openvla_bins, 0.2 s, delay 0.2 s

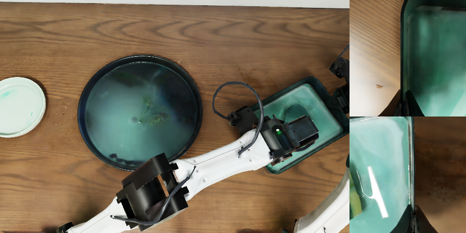R 428 -37 885, -32 23 92, 85 -35 38, 3. L 198 73 844, 3 4 100, 87 -49 0, 3. Camera 901, 1 -35 -94

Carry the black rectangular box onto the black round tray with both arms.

120 128 128 128 128 128 0 120 127 128 128 128 128 0
